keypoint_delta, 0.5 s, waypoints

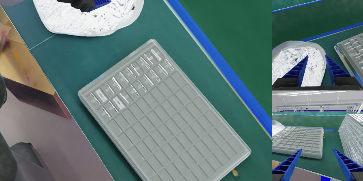R 54 944 -2, 64 30 71, 74 2 -68, 103. L -79 936 552, 70 66 26, 31 4 -95, 59. Camera 1105, 0 96 30, 100 0 0

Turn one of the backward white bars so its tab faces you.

L560487449416553494477550402
